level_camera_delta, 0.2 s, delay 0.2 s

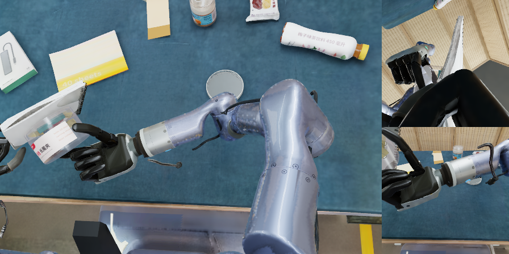R -316 578 242, -62 -75 21, -78 58 -22, 95, tips -18 76 134, -25 155 140, -29 81 83, -46 75 77, -61 73 66. L -430 621 264, 95 -5 30, -29 -45 84, 22, tips 12 95 112, 33 115 141, 31 75 86, 43 76 68, 56 77 54. Camera 847, -12 91 41, 99 14 0

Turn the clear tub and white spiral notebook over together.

R508487509527509519481t500500500i500500500 L508460525530510520478t500500500i500500500
